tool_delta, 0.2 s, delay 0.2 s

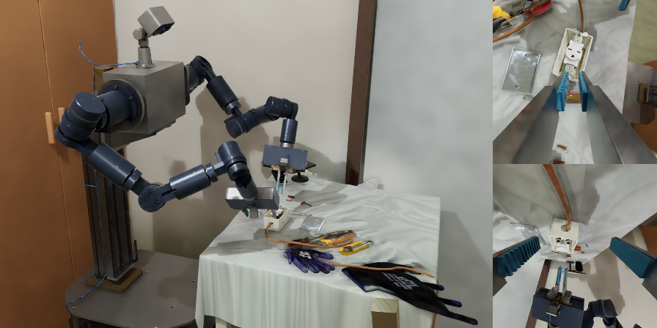R 50 785 1656, 24 74 63, -96 10 25, 92. L 124 762 1802, -15 88 -46, -98 -9 16, 14. Camera 871, 0 34 94, 100 0 0

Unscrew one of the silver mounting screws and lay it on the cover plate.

R494494503503495508499 L502499507497497516498
